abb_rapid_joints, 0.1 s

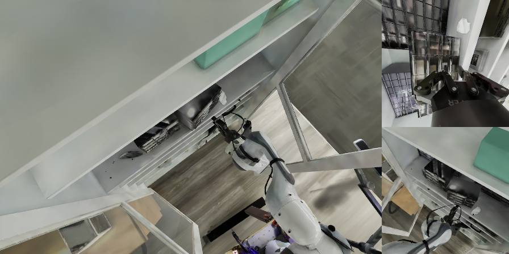R joints -4 22 -1 -102 143 160 118, 794 -74 67, 94 10 -32, -31 -10 -95, 39. Camera 608 194 1124, 21 -13 -97, -54 -84 0
MoveAbsJ [-4.5,22.4,-1.2,-101.6,143.3,160.4,118.0], vmax, fine, tool0;
g_MoveTo 39.5;

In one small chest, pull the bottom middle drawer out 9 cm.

MoveAbsJ [-4.2,23.5,-1.4,-100.7,142.1,161.5,119.2], vmax, fine, tool0;
g_MoveTo 40.4;
